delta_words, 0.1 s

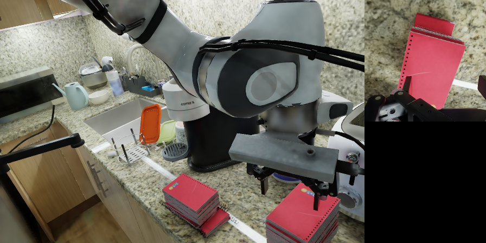R 132 368 347, -1 100 1, -81 -1 59, 88. Camera 498, -9 43 90, 98 20 0

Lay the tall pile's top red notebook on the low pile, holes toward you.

R right 11 down 3 near 6 tipnear 1 cw 7 open 1
